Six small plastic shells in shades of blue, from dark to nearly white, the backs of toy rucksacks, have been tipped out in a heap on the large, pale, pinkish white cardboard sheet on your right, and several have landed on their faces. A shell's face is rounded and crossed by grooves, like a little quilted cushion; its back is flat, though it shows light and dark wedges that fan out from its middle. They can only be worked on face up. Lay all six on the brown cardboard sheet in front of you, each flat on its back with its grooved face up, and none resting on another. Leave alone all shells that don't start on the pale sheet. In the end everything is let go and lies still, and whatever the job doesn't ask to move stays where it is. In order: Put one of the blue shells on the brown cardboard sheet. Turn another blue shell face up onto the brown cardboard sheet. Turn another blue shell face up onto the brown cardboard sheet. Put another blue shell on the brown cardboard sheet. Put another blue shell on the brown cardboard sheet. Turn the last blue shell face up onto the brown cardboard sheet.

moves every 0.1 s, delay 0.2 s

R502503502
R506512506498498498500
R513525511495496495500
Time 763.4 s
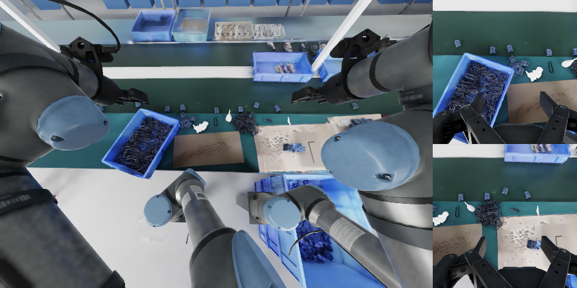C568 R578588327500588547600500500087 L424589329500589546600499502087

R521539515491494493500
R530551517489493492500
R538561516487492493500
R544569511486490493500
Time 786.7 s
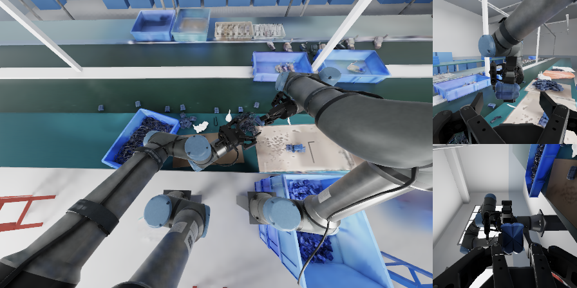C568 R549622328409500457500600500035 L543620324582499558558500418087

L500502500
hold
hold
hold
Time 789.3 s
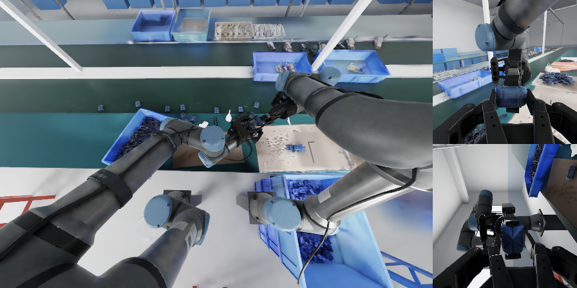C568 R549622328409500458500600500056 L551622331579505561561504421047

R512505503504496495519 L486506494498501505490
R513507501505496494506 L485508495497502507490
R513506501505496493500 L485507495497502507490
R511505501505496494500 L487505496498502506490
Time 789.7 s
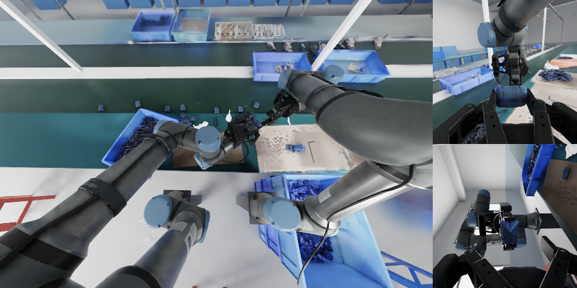C568 R554624330411505455504600504087 L546624328580511560559505420047

R510505501505496494500 L488506497498502506490
R511506500505496494500 L487508498498502507490
R512507499505496494500 L486508498497502507490
R512507498506495494500 L486508498497502507490
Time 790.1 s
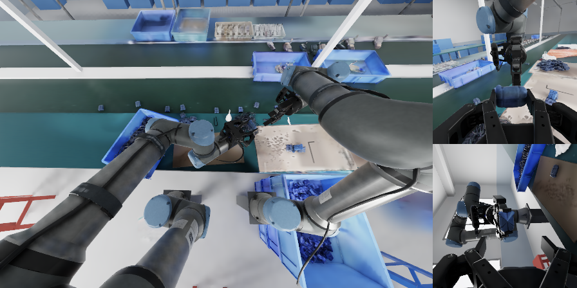C568 R557626330414515451511599510087 L541626327580519557557508418047

R511507499505495494500 L488507498497502506490
R511507499505496494500 L488509498498502507490
R511507499505496494500 L487509498497502507490
R511507498506496494500 L486510498497502507490
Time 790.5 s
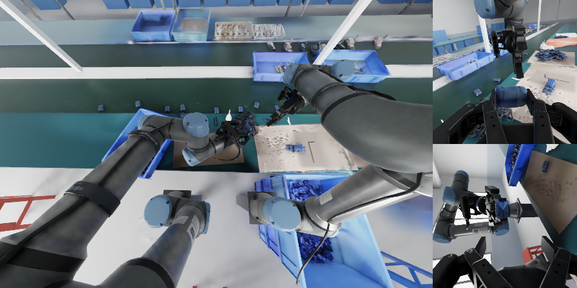C568 R562629330419525447519597518087 L536630326579529554553510416047

R511508498505495493500 L486509499497502507490
R510507498505496494500 L488509499498502506490
R511507498505496494500 L488509499497502506490
R511507498505496494500 L488510498497502506490
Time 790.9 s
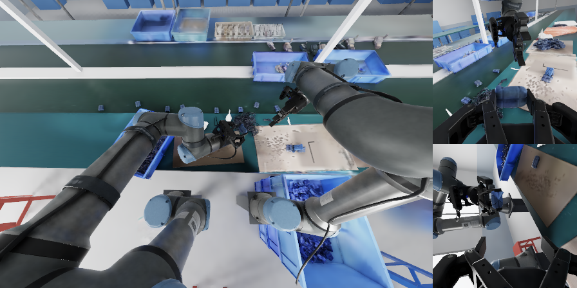C568 R566632329424534444524594525087 L531633325578537551551511415047

R512508498505496493500 L486510499497502507490
R511508498505496493500 L486509499497502507490
R510508498505496494500 L487509499497502507490
R510508497505496494500 L488509498497502507490
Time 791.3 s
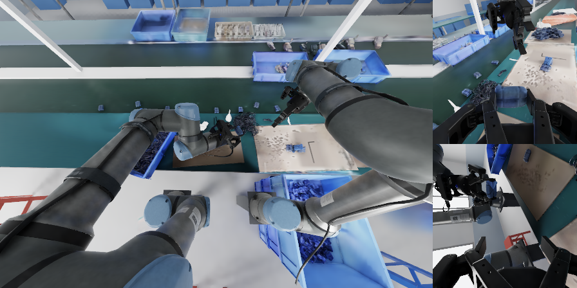C568 R570635328430543443530590532087 L527637324575546547547512413047

R510508497505496494500 L488510499498502507490
R510508498505495494500 L487510499497502507490
R511508498505495494500 L486510499497502507490
R510507498505496494500 L487509499497502506490
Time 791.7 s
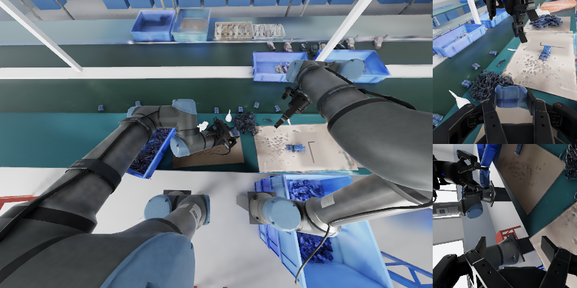C568 R573638327437552442534585539087 L522640324572554544544513411047

R510507498505496494500 L487510499498502506490
R510508498505496494500 L487510499497502507490
R511508498506496493500 L486511499497502507490
R511508498506496493500 L487510499497502507490
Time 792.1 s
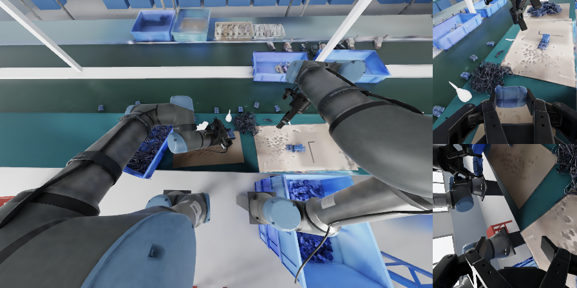C568 R577641327444560442537580546087 L518644323569561540540514409047

R510507498505496494500 L488510499497502506490
R510508498505496494500 L488509499497502507490
R510508498505496494500 L487510499497502507490
R511508498505495494500 L486510499497502507490
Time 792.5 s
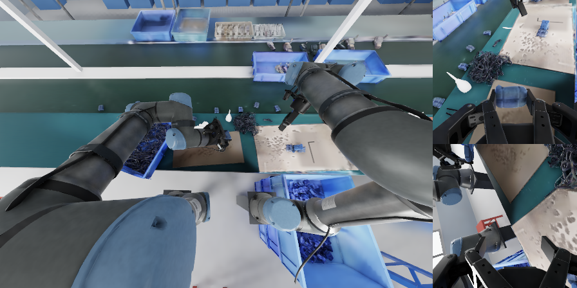C568 R581644326453568444541573555087 L512648323563569535536514408047

R511508498505495494500 L486511499497502507490
R510508498505496494500 L488510499498502507490
R510508498505496494500 L488510499498502507490
R510508498505496494500 L488510499497502507490
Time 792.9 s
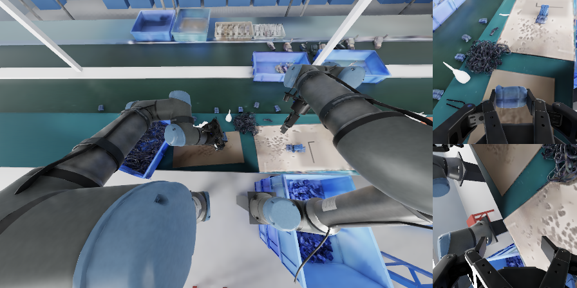C568 R585647325461574446543567561087 L508651322558575531533514406047

R510508498506496493500 L487511499497502507490
R510508498506496493500 L487511499497502507490
R510507498505496494500 L488510498497502506490
R510507498505496494500 L488510499497502506490
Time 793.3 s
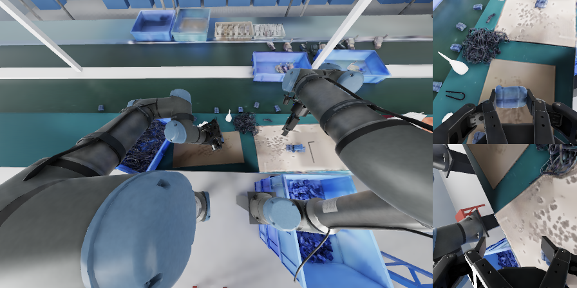C568 R589650324470581449544559567087 L504655322552581527529513405047

R510508498505496494500 L488510499497502506490
R511508498506496494500 L487511499497502507490
R511508498505496494500 L487511499497502507490
R510507498505496494500 L488510498497502507490
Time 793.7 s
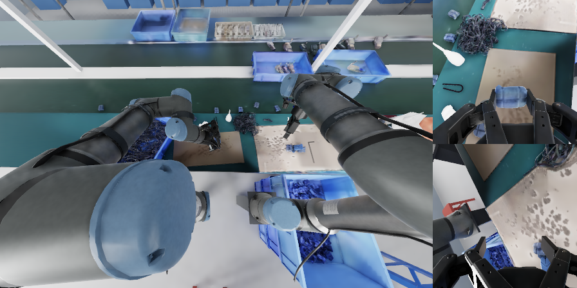C568 R592653323479585452544552573087 L499659321546586523526512404047

R509508499505496494500 L488510499497502507490
R510508499506496494500 L488510498497502507490
R510508498506496494500 L488511499497502507490
R511508498506496494500 L488511498497502507490
